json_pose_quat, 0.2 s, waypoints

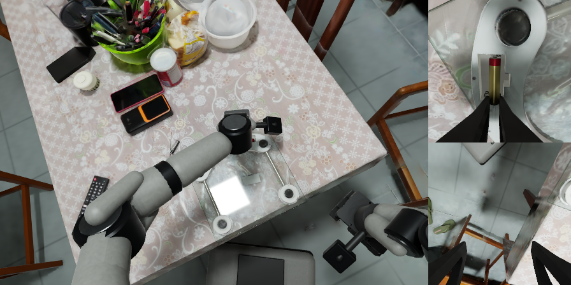R 288 -154 133, -1 0 -100, 64 77 0, 66. L 496 111 35, 2 -2 -100, -99 -14 -2, 9. Camera 240 70 809, 29 14 -95, 11 -99 -11
{"right": {"position": [0.288, -0.154, 0.133], "rotation": [0.002, -0.339, -0.941, 0.001], "gripper": 0.066}, "left": {"position": [0.496, 0.111, 0.035], "rotation": [0.001, -0.755, 0.656, -0.015], "gripper": 0.009}}

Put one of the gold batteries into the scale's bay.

{"left": {"position": [0.488, 0.104, 0.033], "rotation": [-0.008, -0.752, 0.659, -0.014], "gripper": 0.003}}
